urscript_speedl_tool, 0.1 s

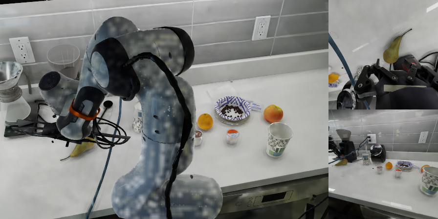R -297 891 889, 9 94 31, -96 1 26, 88. Camera 962, 0 65 76, 100 0 0

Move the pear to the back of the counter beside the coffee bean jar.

speedl(in_tool([0.008, 0.000, 0.065, 0.00, 0.00, 0.00]), a=5)
rq_move(0)
